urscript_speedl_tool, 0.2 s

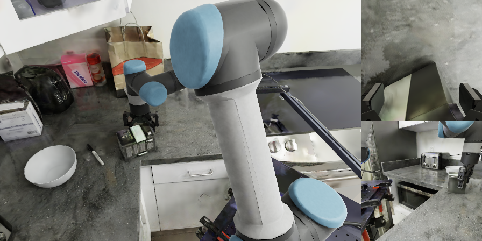R -158 673 674, 0 100 -8, 100 0 -2, 75. Camera 723, 0 67 74, 100 0 0

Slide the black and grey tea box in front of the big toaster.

speedl(in_tool([-0.054, -0.025, 0.000, 0.00, 0.00, -0.16]), a=5)
rq_move(29)
